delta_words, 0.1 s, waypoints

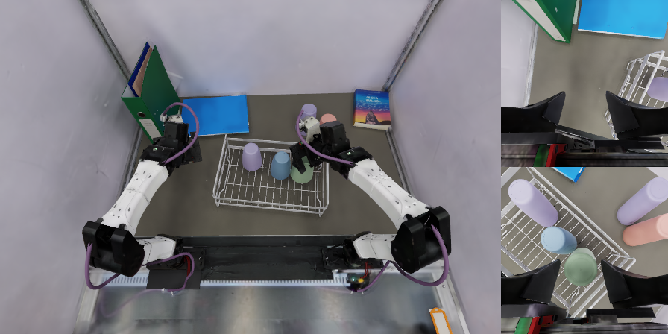R 160 778 481, -44 67 60, 81 1 58, 86. L -272 763 480, -21 73 65, 97 6 24, 86. Camera 944, -3 87 49, 100 4 0

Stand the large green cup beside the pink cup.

R right 1 down 6 away 4 tipaway 1 open 1 L right 1 tipaway 0
